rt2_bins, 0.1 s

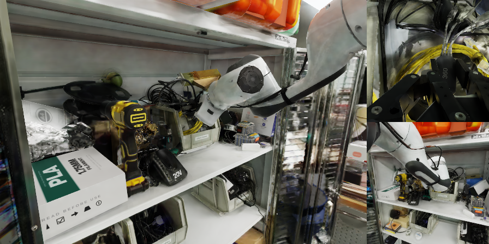R 856 69 156, 93 -2 -36, 1 -100 8, 30. Camera 163 460 287, 86 -46 -21, -47 -88 1

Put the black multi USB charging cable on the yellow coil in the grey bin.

0 128 128 128 128 128 128 242
